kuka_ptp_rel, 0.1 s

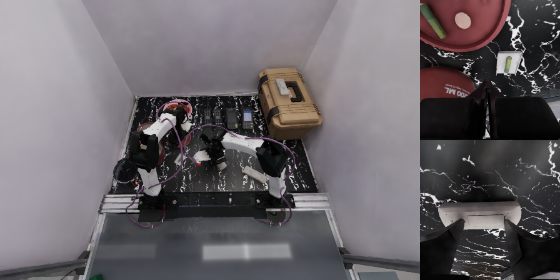R joints 52 111 81 -52 -10 -68, 238 -5 39, -5 21 -98, 85 52 7, 63. L joints -17 108 83 -68 -1 15, 291 227 71, -3 2 -100, -52 -85 0, 0. Camera -179 32 952, 50 0 -86, -1 -100 0

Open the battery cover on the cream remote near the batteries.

R: PTP_REL {A1 0.22, A2 -1.19, A3 -1.33, A4 0.91, A5 0.31, A6 0.08}
R: GRIP(62.3)
